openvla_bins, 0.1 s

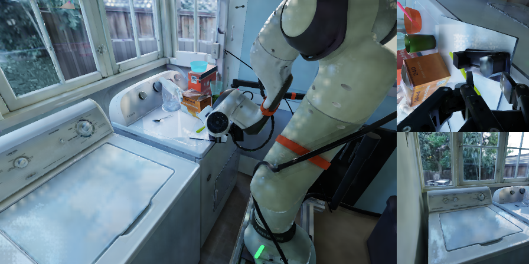R 97 -16 988, 10 4 99, -4 100 -4, 39. Camera 647, 0 -83 -55

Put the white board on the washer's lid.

128 128 128 129 128 128 113
